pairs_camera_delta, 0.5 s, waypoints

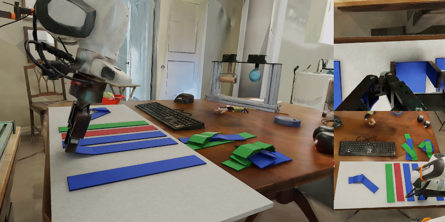R -225 78 526, -33 94 8, -44 -23 87, 49. Camera 249, 5 -97 -22

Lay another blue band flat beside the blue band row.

position x=+0 y=+0 z=+0 rotation rx=-0.5 ry=-0.1 rz=+0.4 grip=+15
